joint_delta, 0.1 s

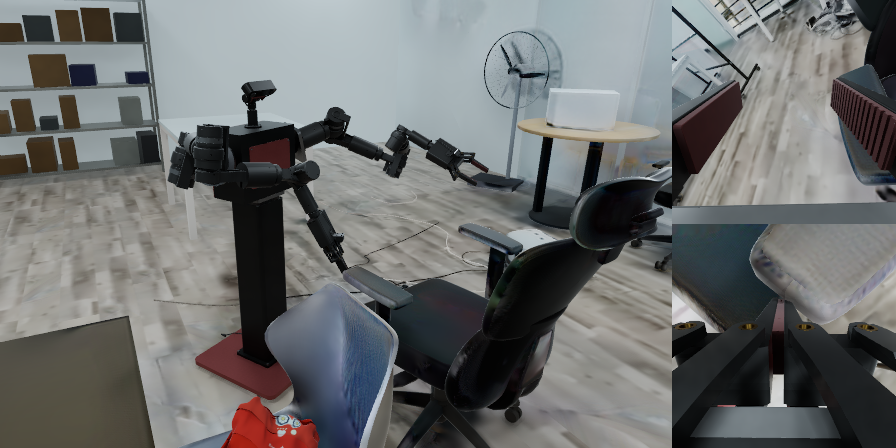R joints -9 33 13 -110 67 66 61, 515 -214 674, 43 18 -88, 37 -93 -1, 0. L joints 35 53 -58 -100 -11 80 -28, 740 365 907, 91 3 -41, -21 -83 -52, 70. Camera 1330 -1475 1393, -53 78 -34, 83 56 0

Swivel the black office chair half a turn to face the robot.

R498490499508498499503500 L498495494502486497509501
